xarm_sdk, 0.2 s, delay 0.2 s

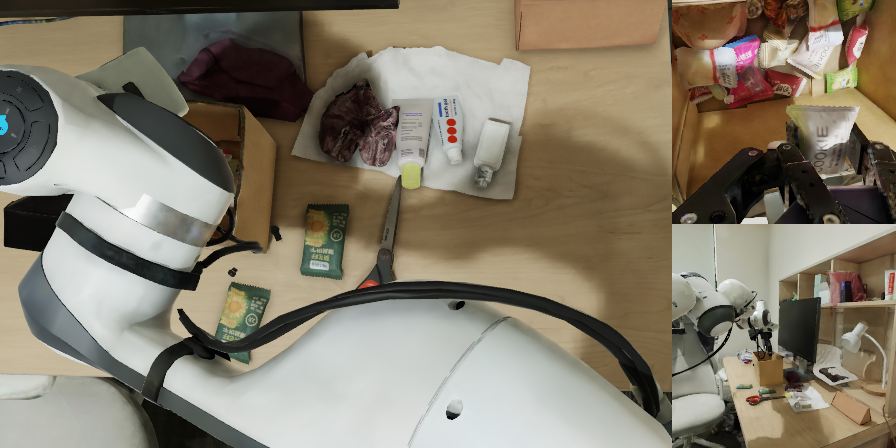R 727 423 168, 27 16 -95, 27 93 23, 39. Camera 469 132 868, 19 12 -97, -14 -98 -15
arm.set_servo_cartesian([727.2, 423.5, 168.0, 166.2, 11.9, 160.9])
arm.set_gripper_position(378)

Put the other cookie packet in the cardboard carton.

arm.set_servo_cartesian([725.0, 422.9, 169.1, 166.3, 11.8, 161.3])
